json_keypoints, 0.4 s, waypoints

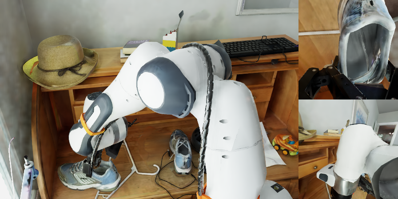R 502 303 117, 6 15 -99, -90 44 1, 74. Camera -271 269 908, 82 -20 -54, -24 -97 0
{"arm": {"points": [494.2, 284.8, 235.2, 543.5, 282.0, 116.3, 459.7, 323.5, 117.3]}}

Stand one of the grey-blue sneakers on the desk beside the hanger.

{"arm": {"points": [508.8, 292.7, 214.1, 542.1, 298.4, 95.9, 493.7, 321.8, 95.6]}}
